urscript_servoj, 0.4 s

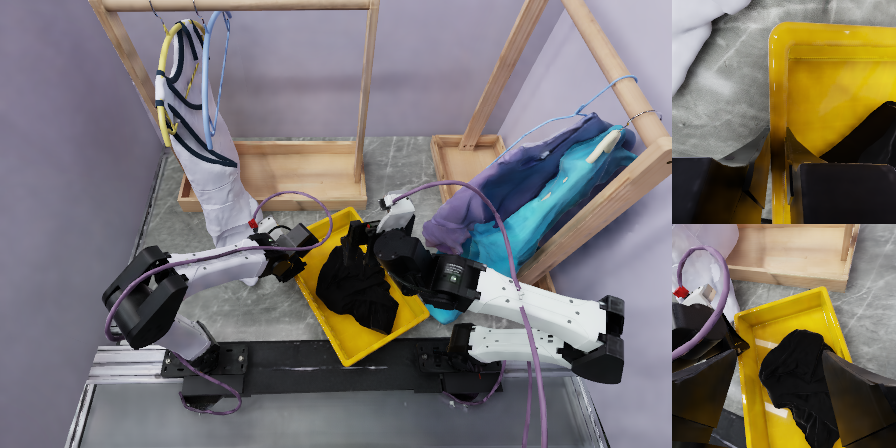R joints 66 58 53 -25 40 34, 204 -65 268, 86 36 -37, 29 -93 -23, 87. L joints -49 87 47 -34 -24 -79, 226 111 54, 49 7 -87, 50 -84 21, 12. Camera -176 7 952, 52 -2 -86, -2 -100 1
servoj([1.1541, 1.0055, 0.9281, -0.4386, 0.6989, 0.5948]) # right
rq_move(0) # right
servoj([-0.8582, 1.5102, 0.8224, -0.5928, -0.4214, -1.3710]) # left
rq_move(218) # left

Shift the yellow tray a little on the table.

servoj([-0.9005, 1.4871, 0.8030, -0.7337, -0.5076, -1.5819]) # left
rq_move(255) # left
